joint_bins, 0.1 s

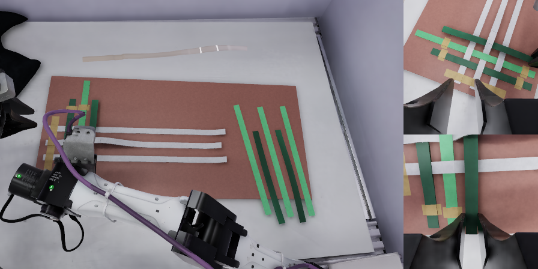R joints 70 147 131 -62 34 70, 246 173 34, 58 -1 -81, -6 -100 -3, 15. L joints 16 106 77 -58 61 85, 366 280 126, 28 -83 -48, -94 -33 1, 31. Camera 18 -1 847, 39 -12 -91, -4 -99 11

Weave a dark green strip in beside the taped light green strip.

128 128 128 128 128 128 0 128 128 128 128 128 128 87
